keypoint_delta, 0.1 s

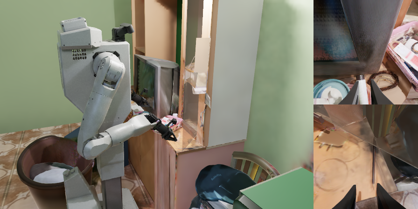R 118 821 1601, 75 66 6, 7 1 -100, 27. L -68 737 2004, 75 58 31, 38 1 -93, 15. Camera 888, 0 34 94, 100 0 0

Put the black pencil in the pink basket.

R503511497500502493498502502 L500500500502500496498500504
